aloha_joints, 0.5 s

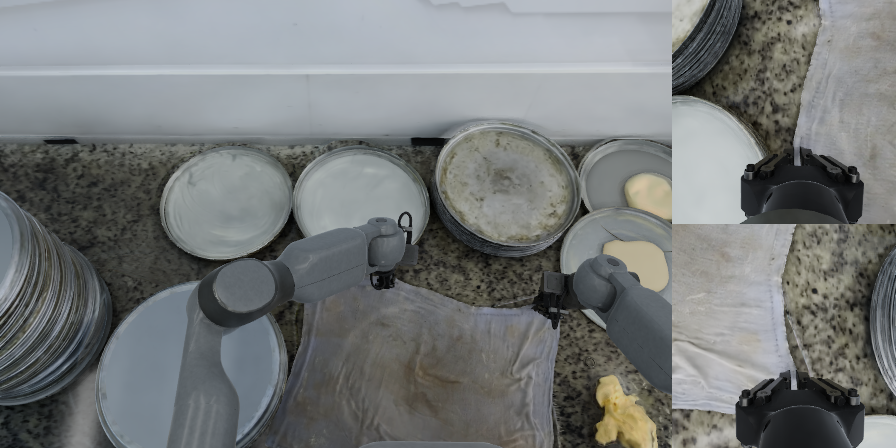R joints 24 22 -84 81 17 -16 -50, 503 -432 28, 17 7 -98, 98 -12 16, 10. L joints -25 -91 94 -56 -49 32 37, 568 -95 32, 14 -20 -97, -98 11 -17, 10. Camera 72 34 1268, 46 0 -89, 1 -100 0
[-0.440, -1.584, 1.636, -0.979, -0.850, 0.567, 0.638, 0.11, 0.420, 0.375, -1.466, 1.415, 0.302, -0.275, -0.872, 0.11]

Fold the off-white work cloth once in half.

[-0.654, -1.500, 1.522, -1.171, -0.840, 0.707, 0.777, 0.04, 0.634, 0.237, -1.403, 1.579, 0.216, -0.341, -1.093, 0.05]
